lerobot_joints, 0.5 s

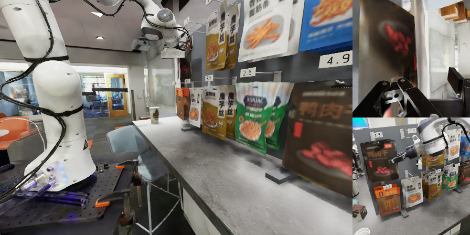R joints 32 -11 8 -120 87 148 -96, 465 488 512, 27 91 -32, -96 29 3, 60. Camera 316 -531 291, 13 97 -19, 99 -14 -3
{"j1.pos": 32.3, "j2.pos": -11.2, "j3.pos": 8.1, "j4.pos": -119.9, "j5.pos": 87.2, "j6.pos": 147.8, "j7.pos": -96.1, "grip.pos": 68}

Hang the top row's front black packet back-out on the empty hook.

{"j1.pos": 32.4, "j2.pos": -11.4, "j3.pos": 7.7, "j4.pos": -120.6, "j5.pos": 88.4, "j6.pos": 147.5, "j7.pos": -99.0, "grip.pos": 68}
